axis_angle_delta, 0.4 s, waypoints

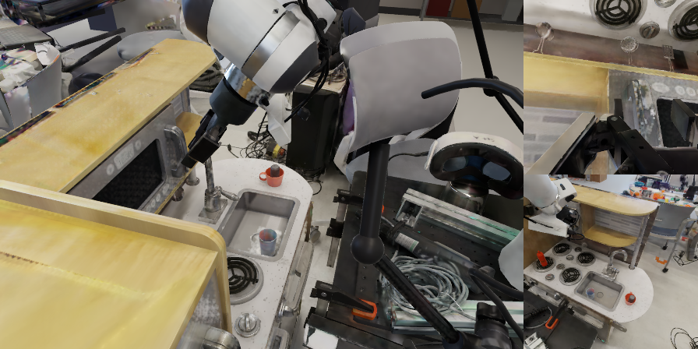R 629 48 321, 57 17 -81, -27 96 1, 51. Camera 315 546 698, 27 -76 -59, -94 -34 0

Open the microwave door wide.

position: 1.5 0.4 -0.5; rotation: -0.52 -0.67 -0.54 1.1; gripper: 1.1
